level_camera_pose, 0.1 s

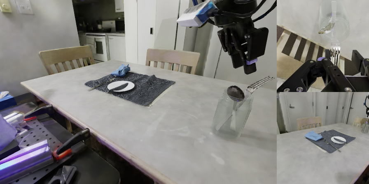R 257 91 331, 43 90 -2, 6 0 100, 43. Camera 299, 0 44 90, 100 1 0
R564523333543590498506500600043

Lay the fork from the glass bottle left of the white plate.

R568524331546589498505499600043
